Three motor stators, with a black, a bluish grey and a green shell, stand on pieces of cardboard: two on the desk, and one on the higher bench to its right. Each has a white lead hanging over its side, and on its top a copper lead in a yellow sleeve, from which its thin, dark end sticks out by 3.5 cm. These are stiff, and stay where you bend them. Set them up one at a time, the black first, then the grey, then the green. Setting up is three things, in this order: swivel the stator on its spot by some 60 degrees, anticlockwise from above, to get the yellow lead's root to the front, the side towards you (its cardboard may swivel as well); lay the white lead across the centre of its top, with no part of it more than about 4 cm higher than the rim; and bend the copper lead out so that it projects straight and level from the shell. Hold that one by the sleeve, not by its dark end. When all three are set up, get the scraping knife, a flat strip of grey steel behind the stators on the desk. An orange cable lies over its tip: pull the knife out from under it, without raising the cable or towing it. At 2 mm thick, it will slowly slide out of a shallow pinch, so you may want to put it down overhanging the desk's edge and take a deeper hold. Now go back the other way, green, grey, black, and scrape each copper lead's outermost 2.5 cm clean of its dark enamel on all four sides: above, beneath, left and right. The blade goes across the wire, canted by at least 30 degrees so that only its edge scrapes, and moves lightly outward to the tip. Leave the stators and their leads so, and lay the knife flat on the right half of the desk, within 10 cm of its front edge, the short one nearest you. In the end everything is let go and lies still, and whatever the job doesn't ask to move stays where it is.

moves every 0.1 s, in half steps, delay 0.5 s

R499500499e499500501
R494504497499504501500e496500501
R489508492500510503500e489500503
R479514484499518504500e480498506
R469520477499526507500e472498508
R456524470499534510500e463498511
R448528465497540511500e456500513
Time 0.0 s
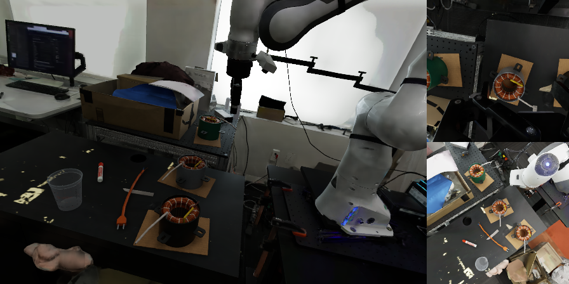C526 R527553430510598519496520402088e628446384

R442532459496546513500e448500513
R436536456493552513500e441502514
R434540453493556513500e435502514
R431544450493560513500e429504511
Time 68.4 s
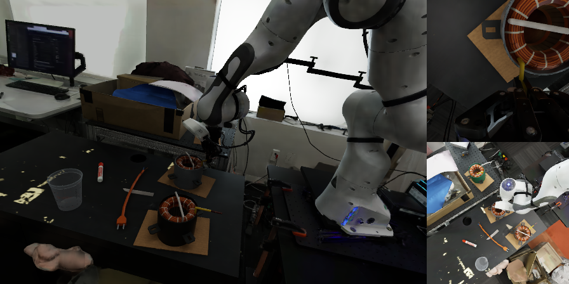C526 R515617442505600503447500585006e566468380

R499498482500562503495
R496496482500560503495
R494496483501556501495
R494496483501554501495
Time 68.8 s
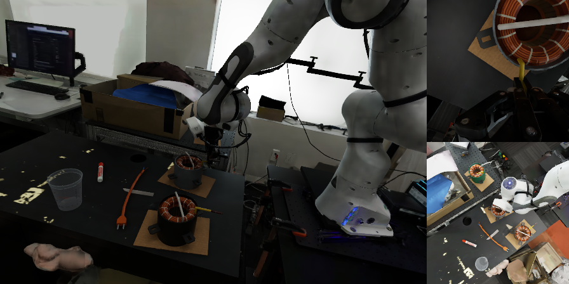C526 R516617440503600500473500596006e567468379

R494496486500546500495
R494496489501538499495
R494494492501526499521
R494494494501518499521
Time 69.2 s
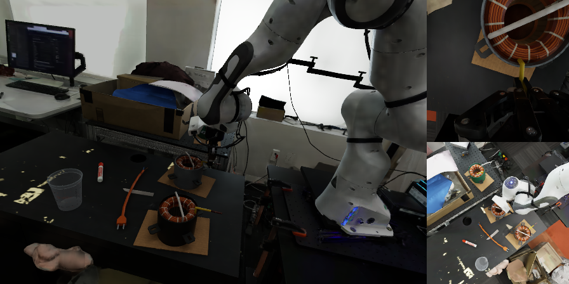C526 R516617438500600499501501600006e567468377

R496494496500510500519
R496494496499508499510
R497482497499506499500
R497472497
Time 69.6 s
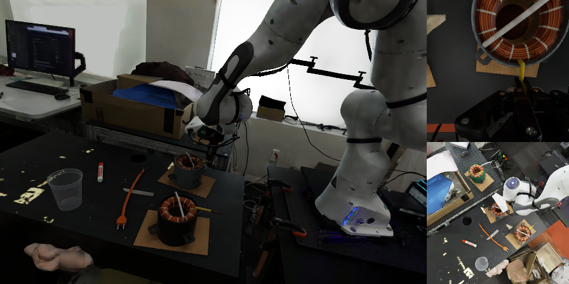C526 R516617436500600499521501598007e567468375

R497450494
R500432492
R501410487496502499536
R504396482493500499536
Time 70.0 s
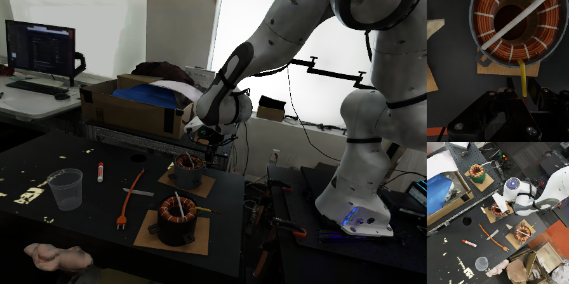C526 R516617436499600500525500597027e567468374

R511396477493500499533
R517402475490502499524
R520422472490502499516
R523438472490502499507
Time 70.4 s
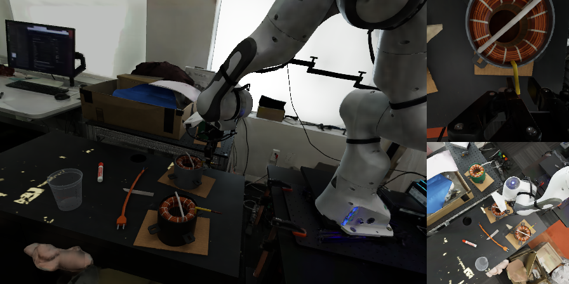C526 R515612438499600503527498596028e570467372

R521464473492502497500e551470514
R521480476492500497500e534480509
R518492479493500496500
R517498483494500497500
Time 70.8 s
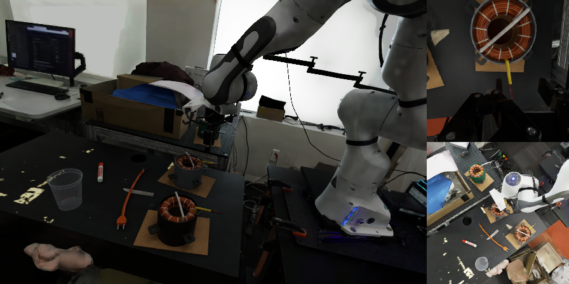C526 R513598439499600504527497596059e578460372

R516498484
R516498487
R511496489
R507496490
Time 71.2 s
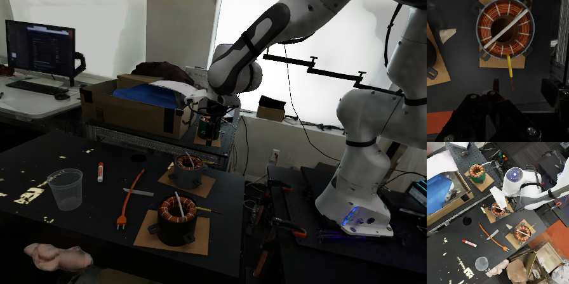C526 R513592437498600502527499596063e584456373

R503496494
R501498496
hold
hold
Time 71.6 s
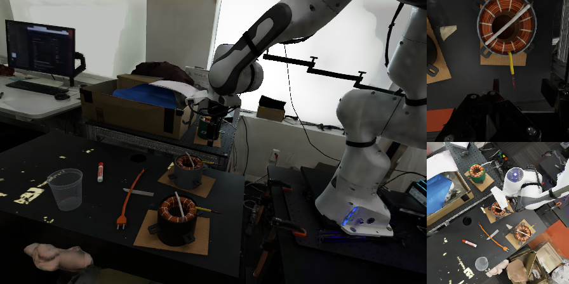C526 R515592436499600501527499596063e585456373

hold
hold
hold
hold
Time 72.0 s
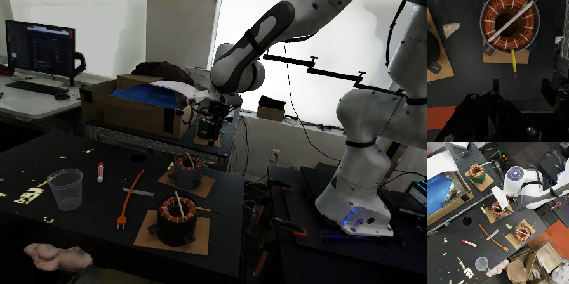C526 R516592435500600499527501596063e586455374

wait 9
R499500504e496502496
R496498507501496499500e494504497
R492496511503492500500e493504499
R487492518503486500500e490504501
R482488524501480501500e489506503
R479486533501474501500e483508506
R474484540501468501500e480508508
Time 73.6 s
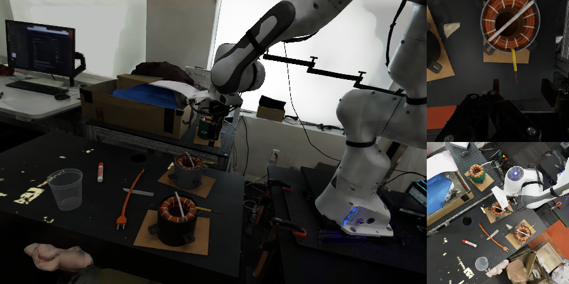C526 R516592435500600499527501596063e587455374

R473484544500464500500e477510511
R472482548501460499500e476512513
R473480552500456497500e472514514
R473480555500450497500e470514516
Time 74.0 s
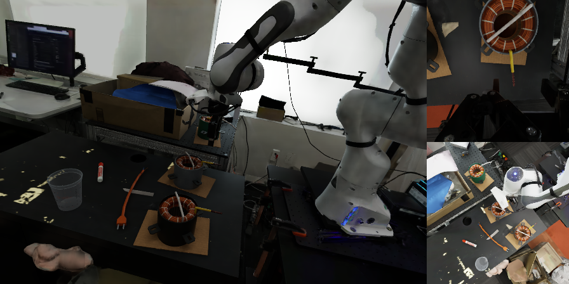C526 R515591437500600501522499598063e586455374

R472480559501448496500e469516517
R472480562501444496500e467518521
R472480565500442494500e466520523
R472480568500438494500e465522527
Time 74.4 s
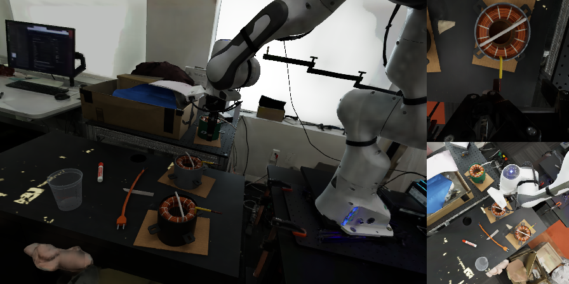C526 R511589443498600503506497600063e584456375

R473482572500436494500e463522531
R474482576500434492500e463524534
R477484576500432492500e463526537
R479486578500430492500e463528540
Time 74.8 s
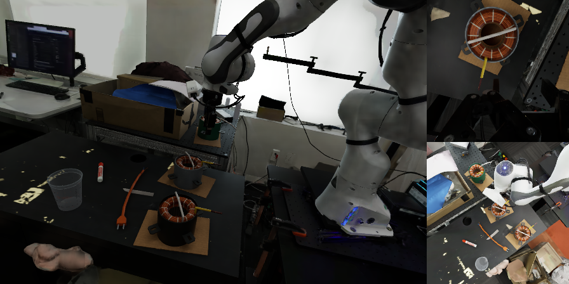C526 R508586451498600504481495598063e580458378

R480488579499428490500e463528542
R483490582499426490500e465530547
R486492582496426490500e466532551
R489492585496426490500e469532554
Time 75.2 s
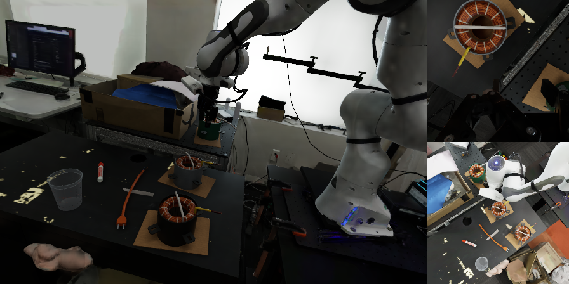C526 R504583462499600506453494588063e576460382

R491494585496426490500e472532557
R494496585496426490500e474532559
R497498585494426492500e477534562
R498498583494426492500e480534562
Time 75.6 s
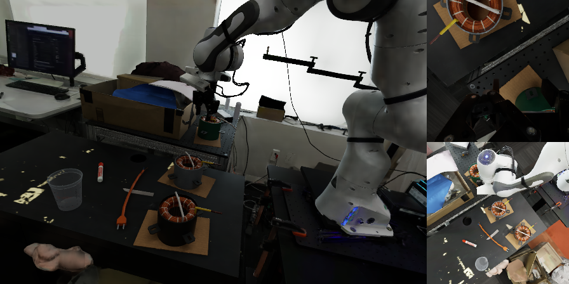C526 R502581474500600507425496566063e572463387

R501498583493426493500e483534565
R506500582493428493500e486534565
R507500581493430493500e490536566
R510500581492432494500e493536566
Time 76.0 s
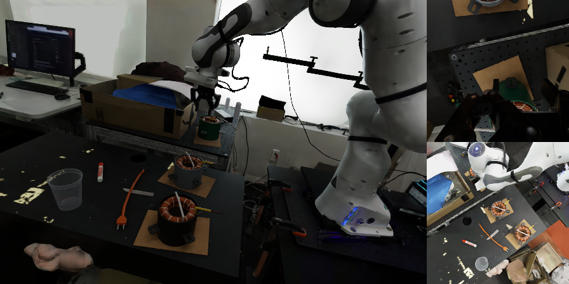C526 R502580486502600507407499536063e569467395

R511502579493432496500e496536566
R514502576493434496500e500534565
R515502572493436496500e501534564
R515500569493440499500e504532561
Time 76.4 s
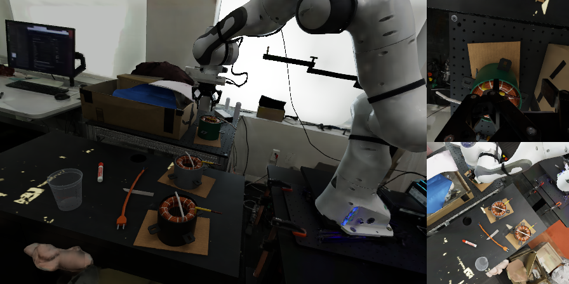C526 R503579498502600506400502502063e568471403

R515500566493444499500e506532559
R517500562493446499500e508532557
R517500559494448500500e508530554
R515500555494452500500e510528550
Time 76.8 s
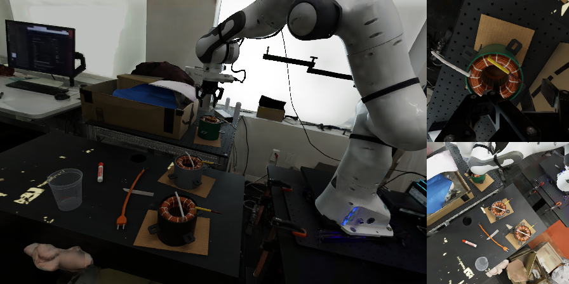C526 R506579510503600504404504471063e568474412

R515500550494456500500e510528547
R514500545494460500500e511526542
R513500541496464501500e510524538
R510498535496468501500e508522534
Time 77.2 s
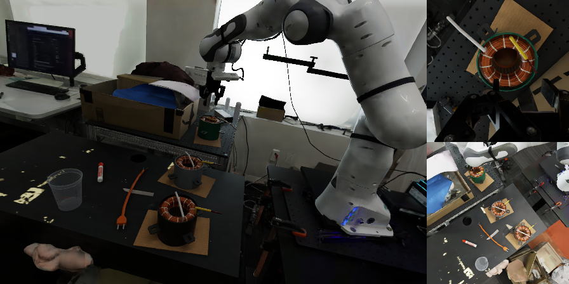C526 R510579519502600503415504447063e569477419

R508498528496474501500e508518528
R504498521496478501500e506516523
R501500516496484501500e504514518
R499500510497488500500e503512514
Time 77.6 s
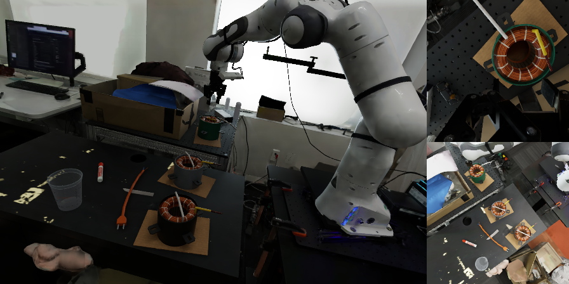C526 R514579526502600502427503432063e571480425

R496500504497490500500
R496500501497492500500
R497500503497492500500
R499500504497494500500
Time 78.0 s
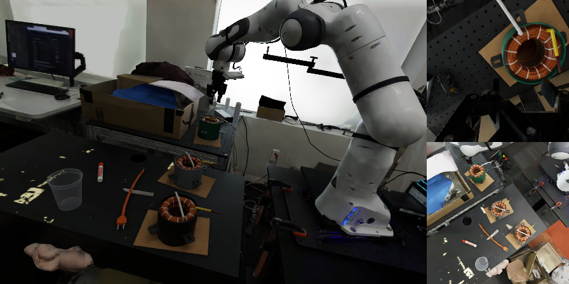C526 R516579530501600502434502425063e572481428

R499500504
hold
hold
hold
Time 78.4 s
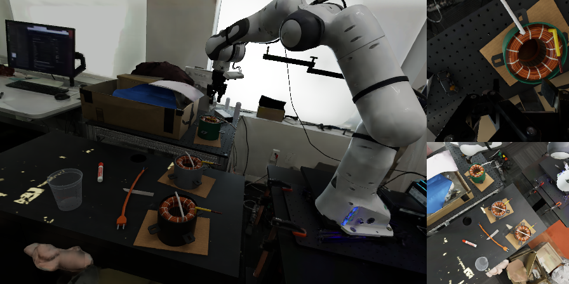C526 R515579531501600501436501423063e572482428

hold
hold
hold
hold
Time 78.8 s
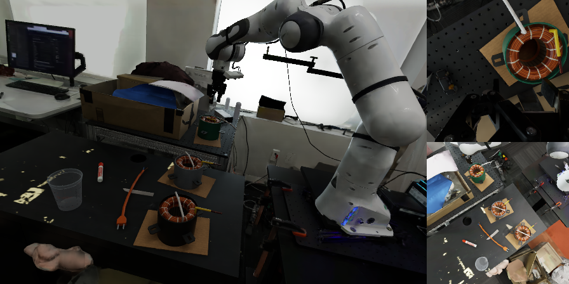C526 R515579531501600500438501422063e572483429

R508510494
R514520492
R525544483
R534562477
R530580479
R523586480
R511580483
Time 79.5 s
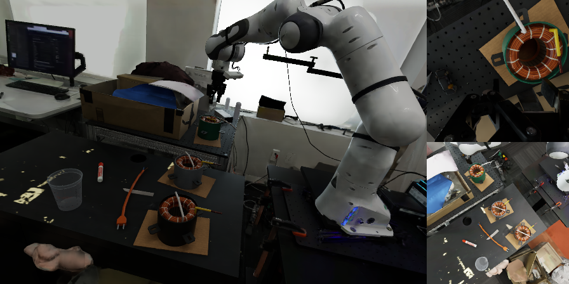C526 R515579531501600500438501422063e572483430

R503572489
R499560493503500506500
R499552496501502507500
R497544497503502508500
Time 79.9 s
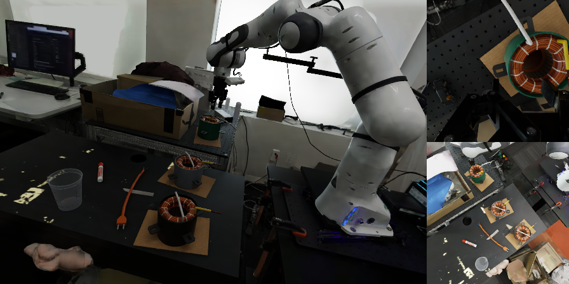C526 R519588529502600499438501422063e572484430

R496538499503502508500
R496530499503502508500
R496524499500504508500
R496516499500504508460
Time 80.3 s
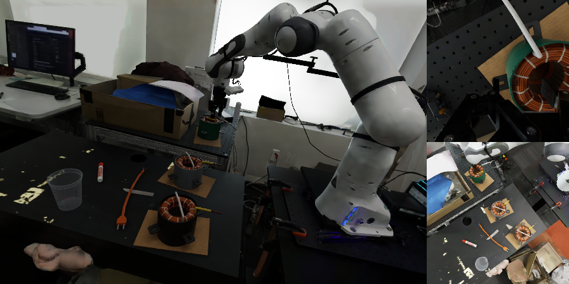C526 R521598528504600499439502421063e570486430

R496510499501504507460
R494504500503502508460
R493502501503502508460
R494502500503502508460
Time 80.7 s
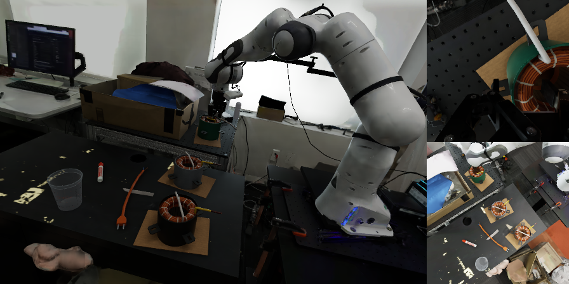C526 R521604528504600500439502421063e569489431

R497502500501502507468
R497502500503502506468
R497502500503502506468
R497502500503502506490
